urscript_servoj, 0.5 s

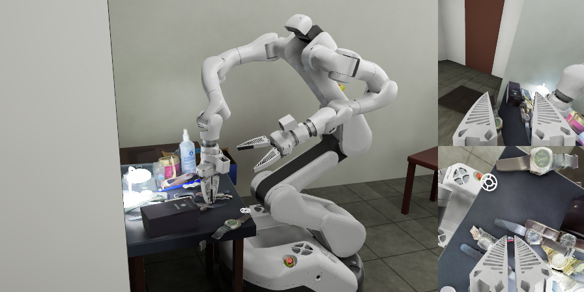R joints 27 -7 -109 -86 18 -53 54, 427 63 17, 1 0 -100, 91 42 1, 16. L joints 124 -16 -9 -165 -16 23 -13, 349 259 261, 94 -1 -33, 9 -95 29, 119. Camera 973 1691 877, -32 -88 -34, -94 34 0
servoj([0.4768, -0.1200, -1.8983, -1.5054, 0.3101, -0.9325, 0.9383]) # right
rq_move(221) # right
servoj([2.1728, -0.2845, -0.1573, -2.8772, -0.2784, 0.4033, -0.2338]) # left
rq_move(2) # left

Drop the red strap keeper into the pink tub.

servoj([0.4765, -0.1156, -1.8983, -1.5020, 0.3104, -0.9325, 0.9378]) # right
rq_move(229) # right
